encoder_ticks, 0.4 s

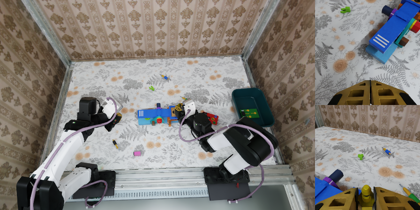R joints 33 90 13 66 6 2, 313 -107 124, 86 47 -19, 48 -88 -1, 18. L joints -13 58 37 -26 27 28, 261 179 150, 49 -56 -67, -75 -67 0, 0. Camera -138 -9 939, 49 1 -87, -3 -100 -2
2423,3070,2196,2801,2119,2071,18,1900,2710,2464,1747,2360,2367,0

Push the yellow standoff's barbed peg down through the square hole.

2425,3084,2185,2813,2120,2073,5,1900,2710,2464,1747,2360,2367,0
